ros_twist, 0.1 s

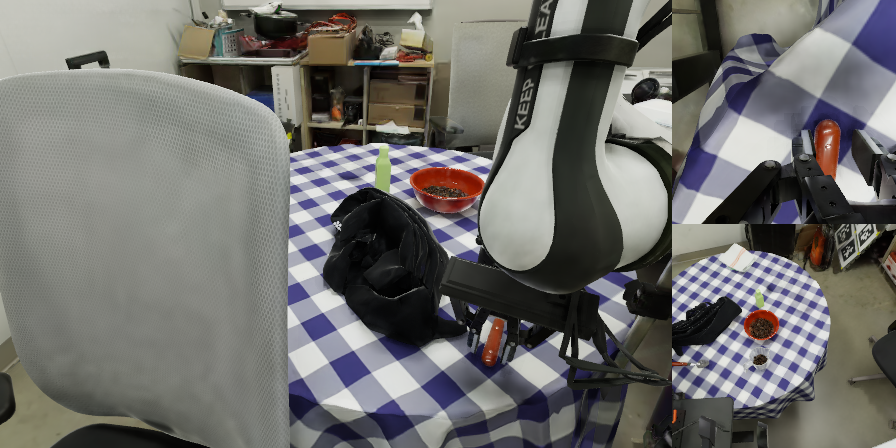R 378 -10 22, 0 0 -100, 100 -6 0, 34. Camera 401 402 439, 37 -77 -52, -90 -43 -1

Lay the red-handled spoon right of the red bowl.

twist: {linear: {x: -0.003, y: 0.002, z: -0.006}, angular: {x: 0.00, y: 0.00, z: 0.00}}
gripper: {position: 0.000}
